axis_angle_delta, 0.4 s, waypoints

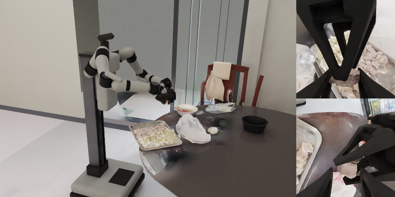R 450 -45 190, -3 64 -77, 33 73 60, 39. L 453 -34 176, 2 -96 -30, -100 -3 1, 36. Camera 906 -1659 820, -32 88 -34, 94 34 0

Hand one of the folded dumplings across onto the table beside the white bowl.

right position: -0.6 -1.9 1.2; rotation: -0.80 -0.37 -0.47 0.5; gripper: 4.0
left position: 0.0 0.0 0.0; rotation: -0.41 -0.64 0.65 0.1; gripper: 3.4
